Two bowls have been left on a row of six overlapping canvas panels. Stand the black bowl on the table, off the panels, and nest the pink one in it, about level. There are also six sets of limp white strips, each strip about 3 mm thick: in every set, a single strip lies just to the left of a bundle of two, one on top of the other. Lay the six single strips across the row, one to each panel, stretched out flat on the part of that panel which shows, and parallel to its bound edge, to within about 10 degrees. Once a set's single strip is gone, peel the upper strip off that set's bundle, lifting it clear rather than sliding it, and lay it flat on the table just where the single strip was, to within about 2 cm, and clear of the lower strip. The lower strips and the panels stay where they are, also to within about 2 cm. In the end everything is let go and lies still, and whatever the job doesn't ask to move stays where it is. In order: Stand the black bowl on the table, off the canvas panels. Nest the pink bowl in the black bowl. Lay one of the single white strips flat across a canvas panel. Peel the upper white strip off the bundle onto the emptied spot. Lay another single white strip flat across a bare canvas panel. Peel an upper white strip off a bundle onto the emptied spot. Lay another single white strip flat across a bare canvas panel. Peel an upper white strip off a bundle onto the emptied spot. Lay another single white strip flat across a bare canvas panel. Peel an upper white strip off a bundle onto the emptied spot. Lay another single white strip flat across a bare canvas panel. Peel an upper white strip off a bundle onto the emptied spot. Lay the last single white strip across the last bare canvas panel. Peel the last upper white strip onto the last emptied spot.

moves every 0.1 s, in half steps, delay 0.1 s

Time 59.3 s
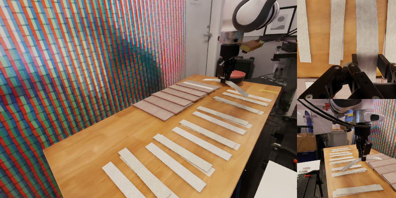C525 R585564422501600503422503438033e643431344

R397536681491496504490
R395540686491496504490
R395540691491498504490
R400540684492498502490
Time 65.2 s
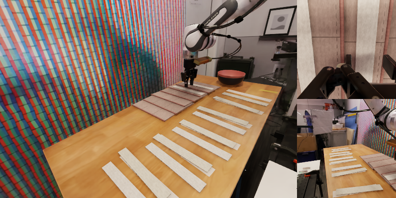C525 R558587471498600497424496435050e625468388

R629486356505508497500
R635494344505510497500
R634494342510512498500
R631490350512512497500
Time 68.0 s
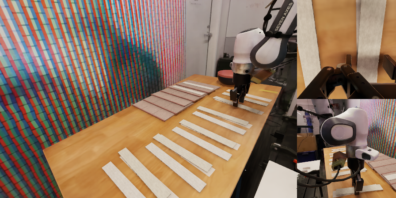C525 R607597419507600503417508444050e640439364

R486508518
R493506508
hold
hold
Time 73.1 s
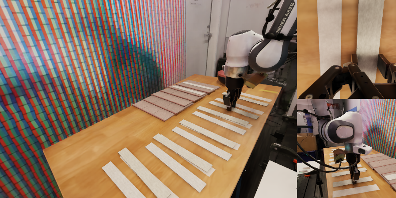C525 R594598411506600504421507439033e636440363

R489496505
R491496504
R495498503
hold
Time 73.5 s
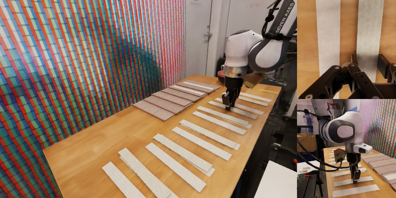C525 R593598411506600504421507439033e636440363

hold
hold
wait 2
R500498500500500500517
R500498500500500500517
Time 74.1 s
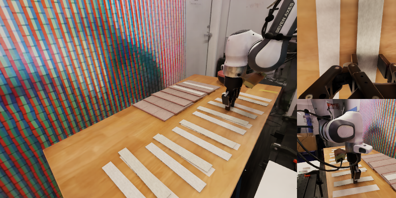C525 R593597412506600505421507439033e636440363

R500478500500500500517
R500460500500500500510
R489426485
R477396471
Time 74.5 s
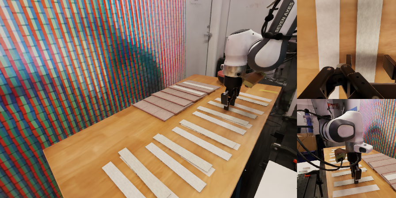C525 R591596412505600505421507440050e636438360

R450406435497496499500
R429430405497494499500
R426462389495492498500
R429484385495496498500
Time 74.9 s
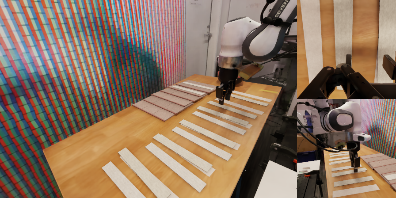C525 R579585404503600505422505438050e637435352

R441496402493498499500
R450500417
R465514439496500500500
R473528453
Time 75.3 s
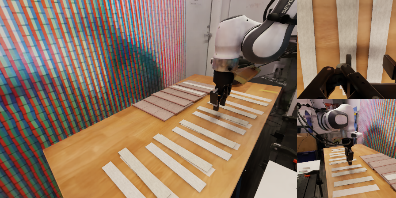C525 R569585391502600504423504436050e634435350

R485540467496500500500
R489546481
R494546492
R496542500
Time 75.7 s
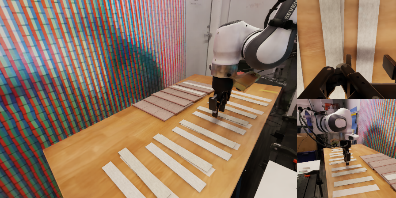C525 R567590387502600503423503436050e631436352

R496536500
R494530501
R496524500
R496520500
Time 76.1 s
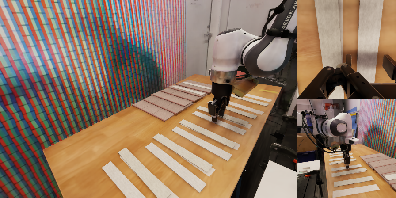C525 R567595387502600502423503436050e628439356

R496518502
R496514502
R498512501
R498510501
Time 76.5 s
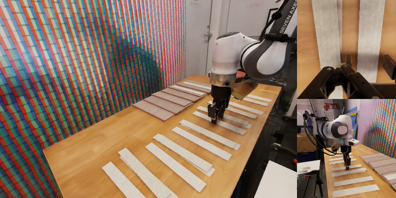C525 R567598387502600502423503436050e627440358

R498508501
R498504501
hold
hold
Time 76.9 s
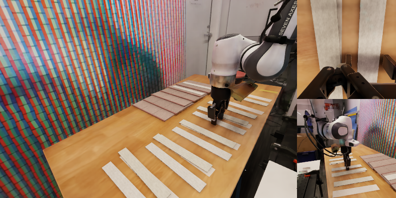C525 R567599387502600502423502436050e626441358

hold
R497500499500500500460
R500500500500500500460
R500500500500500500460
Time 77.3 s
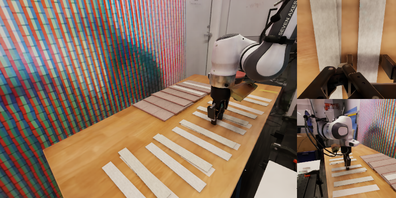C525 R566598387501600502423502436038e626441358

R506498499499502498463
R509500500499502498468
R509500500499502498468
R509500500499502498468
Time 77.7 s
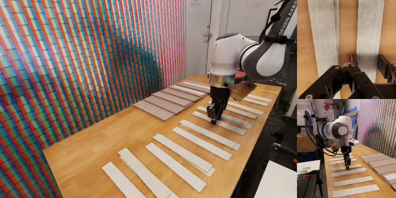C525 R565598387501600502423502436033e626441358

R509500500
R509500500
R509500500
R509480500
R509460500
R509416500
R511376499
R509338514
R510316526501494497490
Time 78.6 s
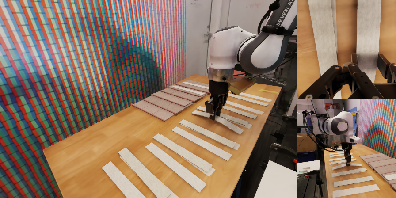C525 R564590387500600501421501438033e630438354

R498350572501492497490
R481394610499490498490
R465446642497490499490
R451484660491490500490
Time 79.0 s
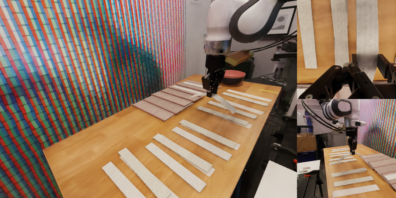C525 R561567401500600504422503438033e637433345

R443508670489488501490
R434518675487486501490
R428520675487486501490
R423518675487486501490
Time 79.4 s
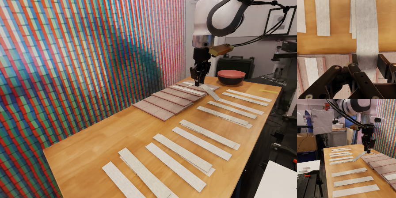C525 R553566427499600503424501435033e633440360

R423514671488486503490
R424512668488486503490
R434528646490486502490
R443544628492488502490
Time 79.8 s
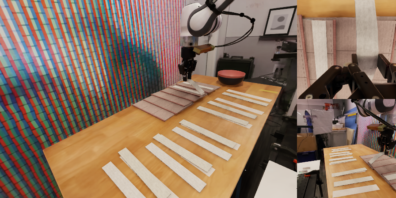C525 R544568451497600500426498433033e626453376

R456566589492490502490
R467580557494490501490
R476578529494492501490
R484570514496492500490
